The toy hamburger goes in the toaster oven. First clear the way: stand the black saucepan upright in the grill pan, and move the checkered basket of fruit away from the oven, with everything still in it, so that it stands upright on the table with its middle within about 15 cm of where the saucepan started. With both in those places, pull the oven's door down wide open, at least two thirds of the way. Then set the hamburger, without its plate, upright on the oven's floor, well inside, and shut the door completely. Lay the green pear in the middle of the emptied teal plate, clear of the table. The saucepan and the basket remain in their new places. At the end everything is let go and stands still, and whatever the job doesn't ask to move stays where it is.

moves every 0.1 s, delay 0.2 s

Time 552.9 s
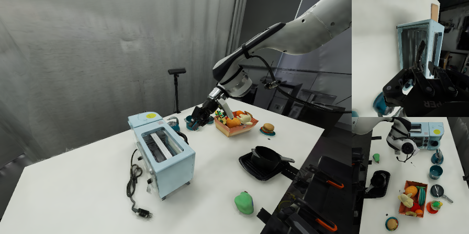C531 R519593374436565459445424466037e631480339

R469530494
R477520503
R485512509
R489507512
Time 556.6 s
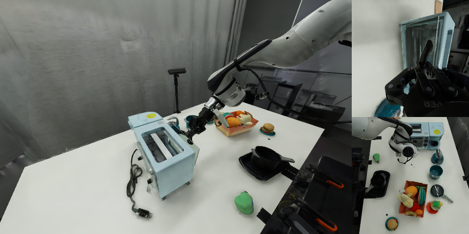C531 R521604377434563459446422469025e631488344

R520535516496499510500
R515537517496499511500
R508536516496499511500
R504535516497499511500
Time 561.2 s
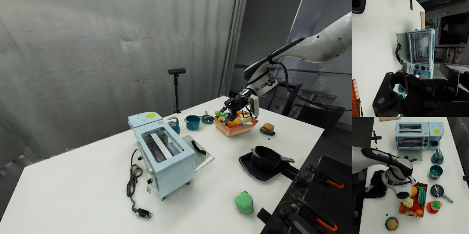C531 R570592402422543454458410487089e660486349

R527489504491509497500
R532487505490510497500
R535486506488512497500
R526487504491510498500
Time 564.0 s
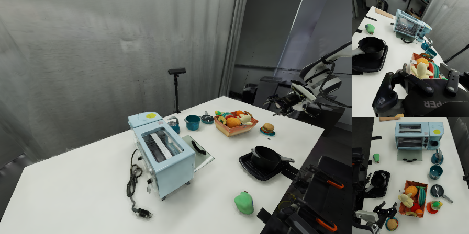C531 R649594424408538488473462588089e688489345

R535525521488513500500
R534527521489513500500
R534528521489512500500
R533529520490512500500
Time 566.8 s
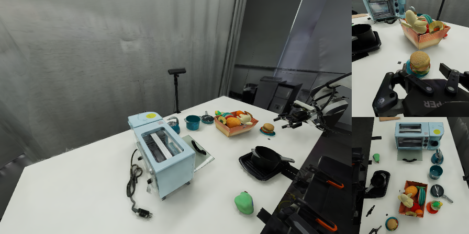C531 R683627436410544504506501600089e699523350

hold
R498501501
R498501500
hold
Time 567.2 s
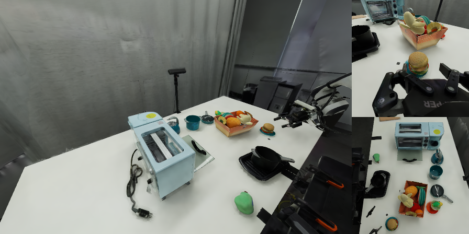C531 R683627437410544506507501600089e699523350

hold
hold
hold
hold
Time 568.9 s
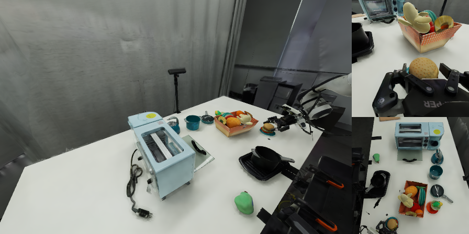C531 R667635437410544504505502600089e693524354

R499499498
R498497498
R498496499501500500460
R499496499500500500460
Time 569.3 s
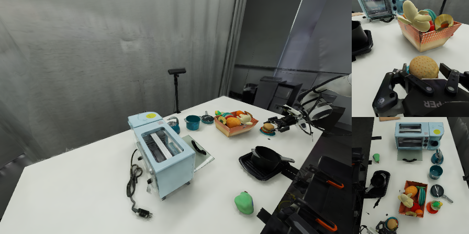C531 R667636437410544505506501600088e693523353

R499497500500500500460
R500499500500500500460
R500501499500500500460
R500501500500500500460
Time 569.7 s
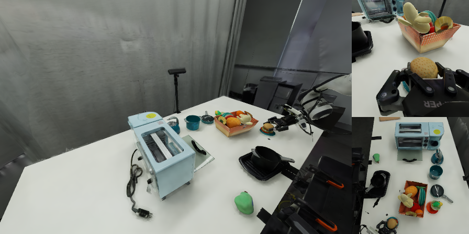C531 R667635437410544506506500600068e694522353

R501501500500500500460
R501501500500500500460
R501501500
R500501500
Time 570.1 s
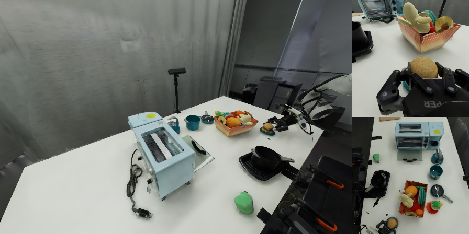C531 R667634437410544506507500600068e694519353

R500501500
hold
R500481500
R500462500
R497439496
R494423490
R487419476498498500490
R480421464497496501490
R475439454497494501490
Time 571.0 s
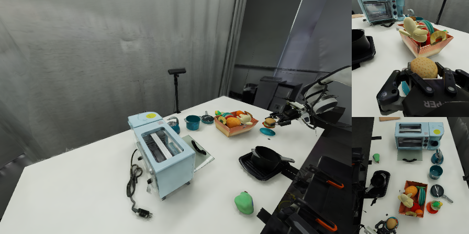C531 R666615436410544506505498600068e692505350

R473456449497493500490
R472470447497491500490
R478481457498492499490
R477486459499492499490
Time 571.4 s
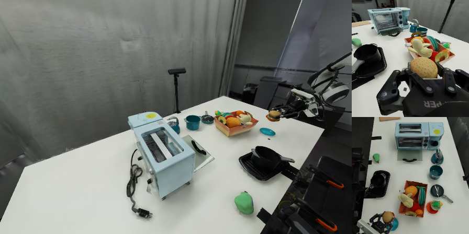C531 R660603426410543501501499600068e689491345

R476488460499492499490
R473489459499492499490
R468488462499492498490
R465488465500492497490
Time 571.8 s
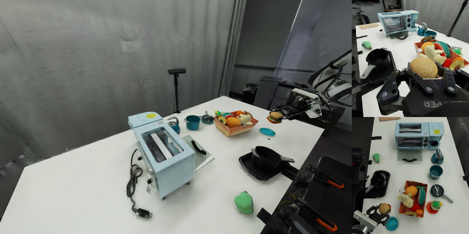C531 R651599413409541494494500600068e685482341

R463488468500492497490
R461488473501492496490
R461489476501491496490
R460489479501491497490
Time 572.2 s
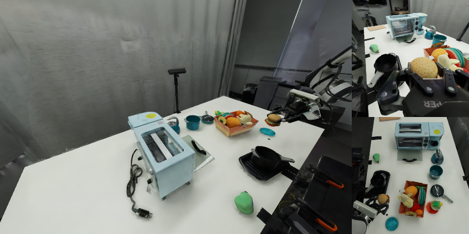C531 R639597403410541487486501599068e681476338

R460489483501491497490
R459490486501491497490
R459490488501491497490
R472491494501494497490
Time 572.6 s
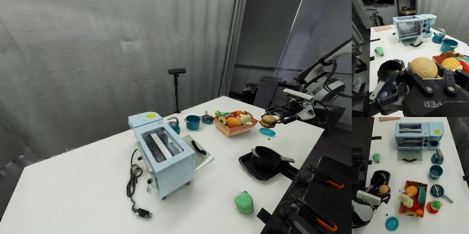C531 R627595397411542480478501598068e676473337

R472491496501495498490
R469490498500495498490
R463489498500494498490
R457489499500494498490
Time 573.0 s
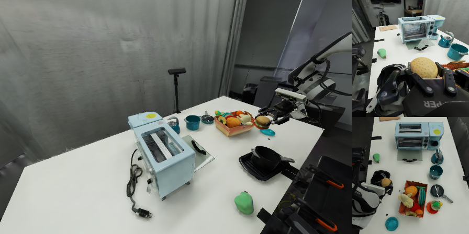C531 R616593393413542474471500596068e671471336

R453489500500494498490
R452488501499495498490
R467490504499498498490
R467490506499498498490
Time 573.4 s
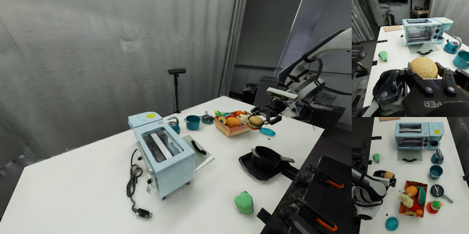C531 R601592389416543466462499592068e666470336

R465490506499498498490
R458489506499497499490
R452490506499496499490
R449491507499495498490
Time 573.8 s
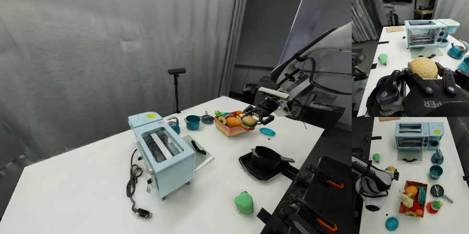C531 R591591386418543462457499590068e662470336

R449493508499495498490
R448496509499495499490
R448500510498495500490
R448504510498494500490
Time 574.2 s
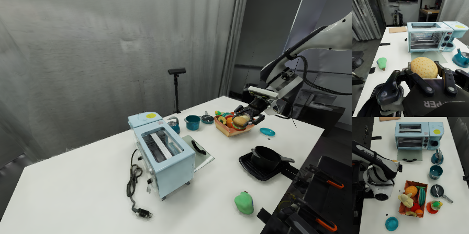C531 R578589383422545457451499587068e657470336

R448508511498496500490
R449512511
R451512510
R462509512
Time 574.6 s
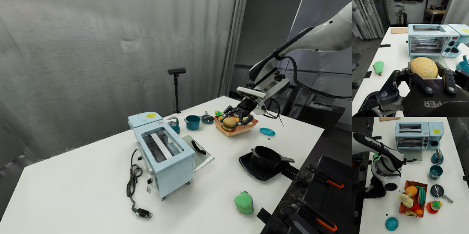C531 R565590381425545452446498584068e652473338

R466508513497502500490
R470507515497503500490
R472507515497503501490
R473507514498503501490
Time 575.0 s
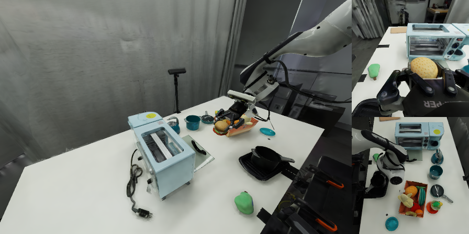C531 R556593379426545451445499583067e648476341

R476506514498503501490
R478505514498502500490
R479503514498502500490
R480503515498502500490
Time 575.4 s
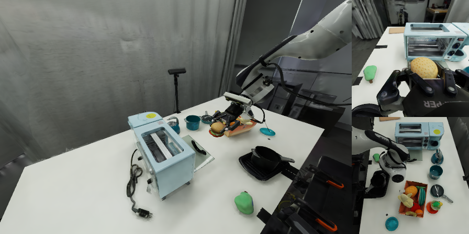C531 R551596378425545451445499583067e646478342

R480503514498503500490
R481503514498503500490
R483502514498503501490
R486500514497503501490
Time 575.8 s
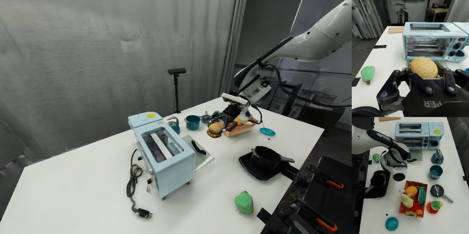C531 R548597378425545451445499583067e645480343

R488499515497503501490
R489499515498502500490
R489499515498502500490
R490499515498502500490
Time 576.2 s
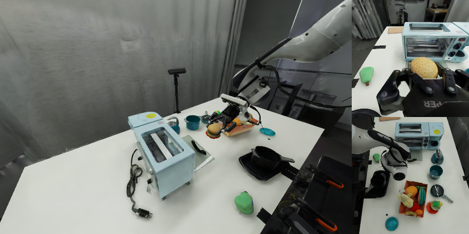C531 R548597378425545451445499584067e644480343

R491499513
R494500509
R497500505
hold
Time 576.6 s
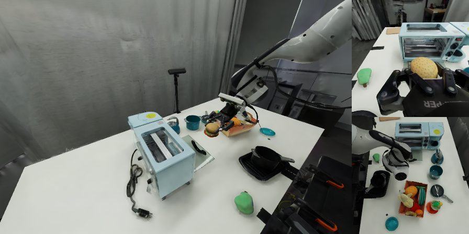C531 R545597381424544452447500585067e644482344

hold
R502498499
R502498498
R502498498
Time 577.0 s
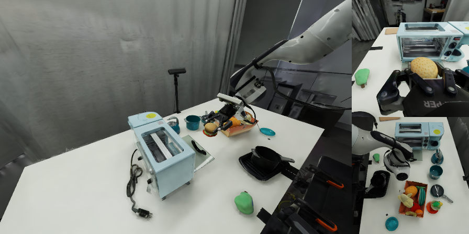C531 R545597382424544452447500585067e643483345

R501498498
R501498498
R501498499
hold
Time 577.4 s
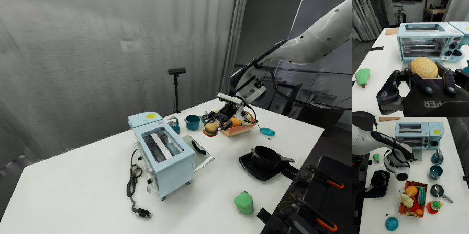C531 R545597382424544452447500585067e643483345

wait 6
R501500498
R501501498
R501501498
R501501498
R489509495
R476517493
R465525492
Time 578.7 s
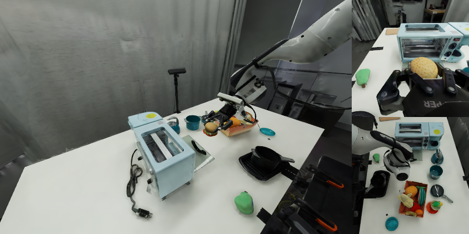C531 R545597382424544452446500584067e643483345

R457532494
R453536497
R452537501
R451537503500503502490
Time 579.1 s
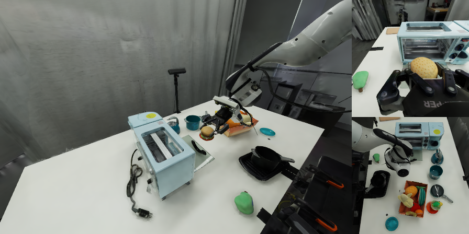C531 R536602376426545450444501583067e638486345

R451535503500503502490
R450534503500503502490
R449531500499504502490
R448528497499504502490
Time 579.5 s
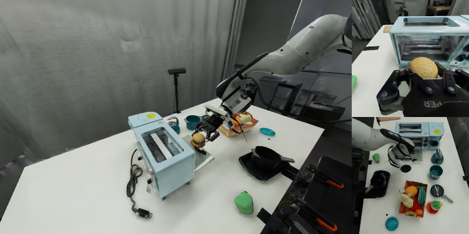C531 R525611373427545450444501583067e631494347

R448526495499504502490
R449522492500504501490
R449519490500504501490
R450517488500504501490
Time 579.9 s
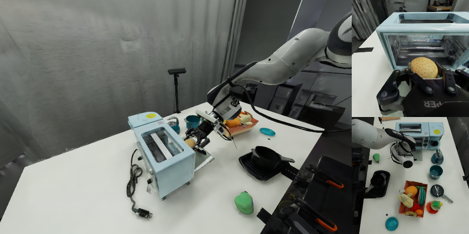C531 R510617367426545450444501583067e623502347

R450515487499504501490
R450514487499504501490
R451514488499504501490
R460519494499505501490
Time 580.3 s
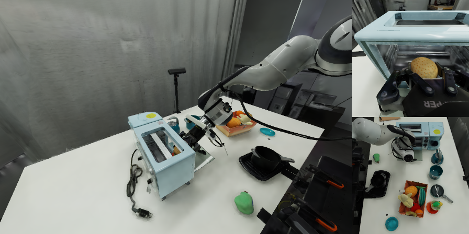C531 R499619360427545449443500582067e617506345

R470524499499505501490
R481522506499505502490
R488517511499505502490
R491512513499505502490
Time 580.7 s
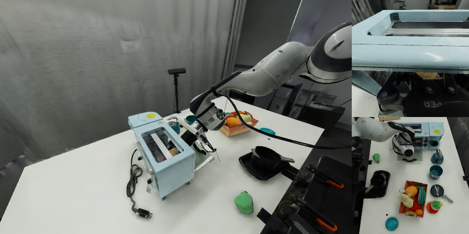C531 R490622354427546449443501582067e612510343

R492509513499504502490
R493507511499504502490
R494507510499504501490
R495507508499504501490
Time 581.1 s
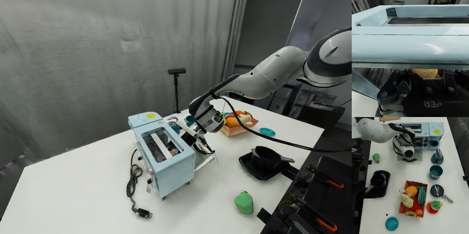C531 R490623355426545450444500583067e612513343

R497505505
R498502503499502501521
R500502502500501500521
R501503501501500500521
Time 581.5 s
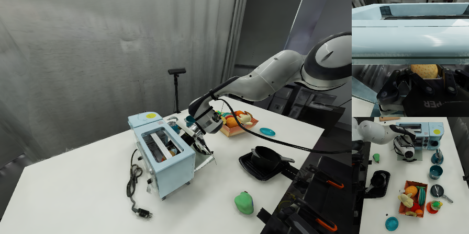C531 R488624357424543452447501585070e612515344

R501502500501499499516
R501499499501499500507
R501498499
R501498498
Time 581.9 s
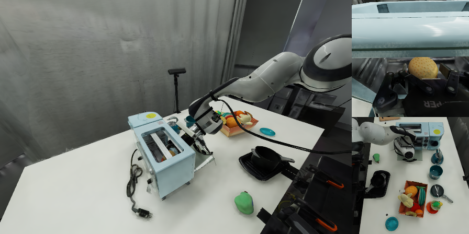C531 R488625358424544452447501585088e612516344

R501499498
R501499498
R501499498
R501499498
R501499498
R513493506
R525487513
R536481519
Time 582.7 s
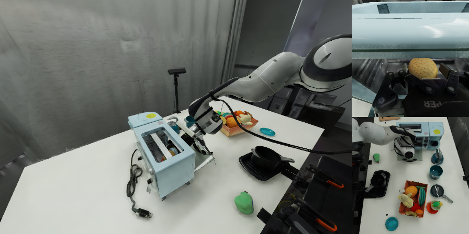C531 R488625358423544453447500585088e613515345

R538482516
R543482515
R547484513499497499500
R550485513499497499500
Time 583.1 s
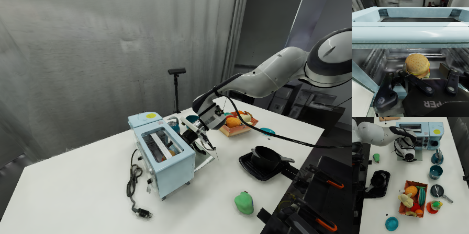C531 R495621365422544454449499586088e617512347

R540488507498497499500
R542489505498497499490
R545490504499497499490
R550491504499497499491
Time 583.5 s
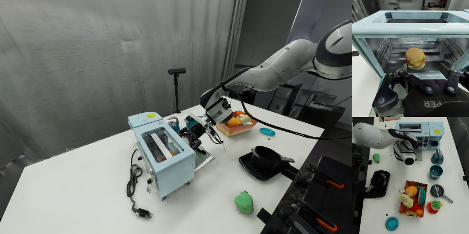C531 R505618372423544454449499586087e623507349

R556491503499497499482
R558491501499498499482
R559492499499498499482
R558496495500498497470
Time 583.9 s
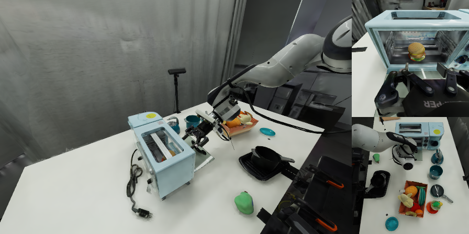C531 R518617376423544454448499586071e629502350

R558499493501497495479
R555501491502497493482
R554505490506497488474
R552507489509497483483
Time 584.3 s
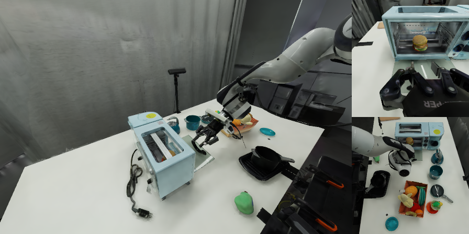C531 R533619377425548455449500586043e635496350

R539504490508498485485
R534504489508498485479
R532506489508499485486
R531509490507499485488
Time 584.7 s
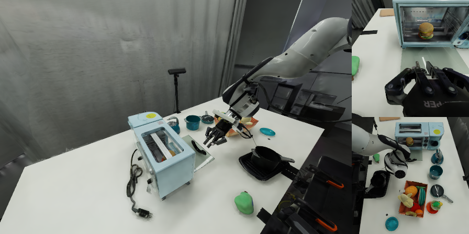C531 R545621377432560458447499585024e637490347

R526506491505500488500
R523504493504500489488
R520503494503500490488
R519503495503500491490
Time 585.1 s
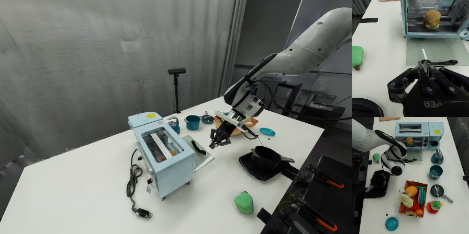C531 R551625375439570463447498584010e635485344

R516502495502500492500
R515502494502501492500
R514501495501501492500
R514501494501501492500
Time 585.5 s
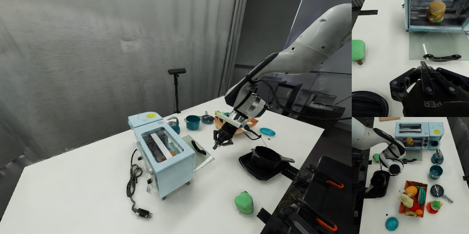C531 R555627375443574465446498584000e634483342

R512500495501500493500
R509499495501500495500
R507498496500500496500
R505497496500501497500
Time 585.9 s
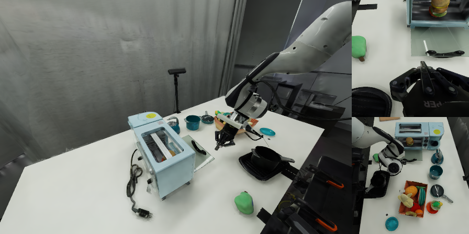C531 R558628375446578467446499584000e633482341

R505497496
R504497496
R504496496
R503497497
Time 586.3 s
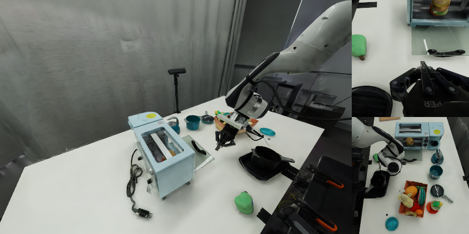C531 R559628375447578467446499584000e633481341

R502497498
R501499499
hold
hold
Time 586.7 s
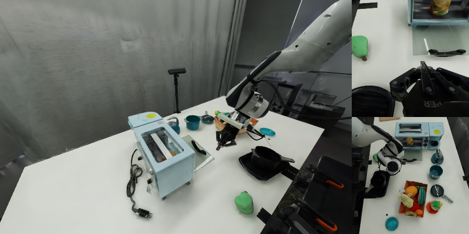C531 R559627374448579467447500585000e633481340

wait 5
R494514497
R488528494
R480539489
R472546487
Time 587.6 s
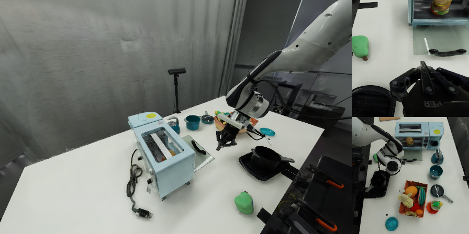C531 R559628373449580468447500585000e632482340

R471539491
R475526497500501503500
R480513502500501504500
R485495506500502504500
